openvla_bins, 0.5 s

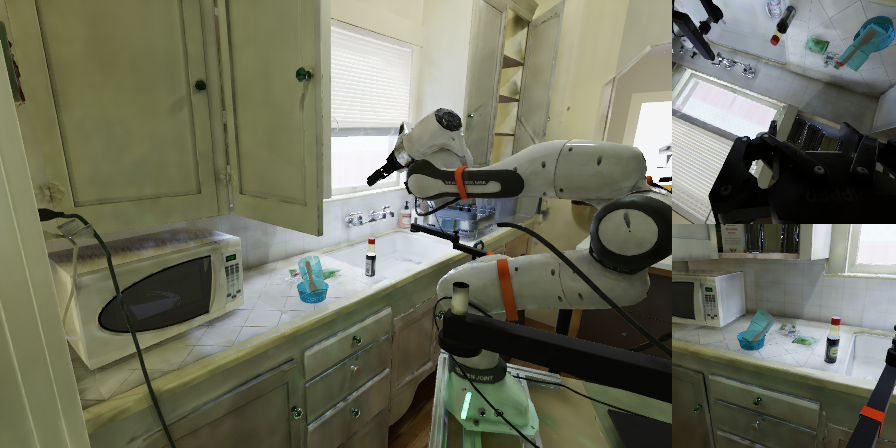R 136 -147 1077, -36 28 89, -75 49 -45, 83. Camera 581, 0 -97 -24

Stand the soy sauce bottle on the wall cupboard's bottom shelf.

155 179 223 86 153 163 255
